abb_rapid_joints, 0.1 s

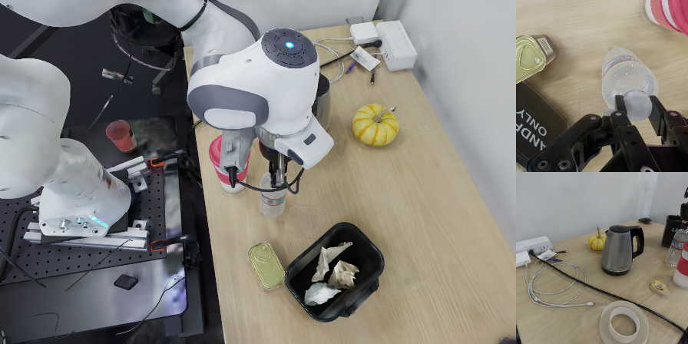R joints -9 -10 -2 -147 0 138 -2, 429 -84 191, 0 0 -100, 19 98 0, 28. Camera 332 -390 822, 8 45 -89, 98 -17 0
MoveAbsJ [-9.0,-10.0,-1.9,-147.2,0.4,138.2,-1.6], vmax, fine, tool0;
g_MoveTo 28.4;

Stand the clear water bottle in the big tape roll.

MoveAbsJ [-8.8,-12.4,-1.9,-145.2,0.3,133.8,-1.9], vmax, fine, tool0;
g_MoveTo 0.0;
